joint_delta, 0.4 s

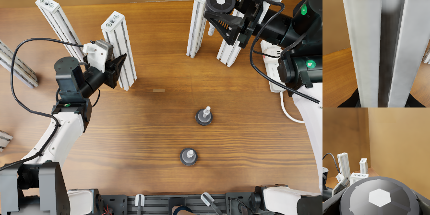R joints 4 83 81 2 -58 1, 394 -78 452, 47 88 0, 88 -47 -2, 57. L joints 1 86 42 23 34 8, 423 158 207, 79 -55 -28, -56 -83 7, 30. Camera 28 32 911, 31 1 -95, -2 -100 -2

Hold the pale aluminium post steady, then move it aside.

R500500500500500500487 L301430456554321447484
